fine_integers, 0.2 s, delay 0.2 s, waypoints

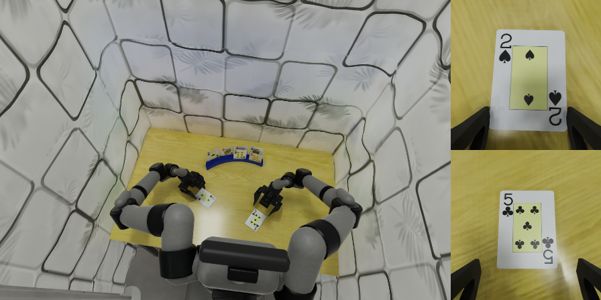R 298 -111 47, -56 32 -76, 49 87 1, 77. L 353 188 13, -31 -56 -77, -87 49 0, 62. Camera -83 43 1210, 49 3 -87, 11 -99 3
29796,-11127,4701,-6187,-23753,-2383,7695,35262,18774,1293,12602,-21650,4590,6165

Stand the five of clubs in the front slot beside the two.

28974,-10599,2513,-6310,-23835,-2326,7854,35007,18824,1123,12542,-21591,4412,5771
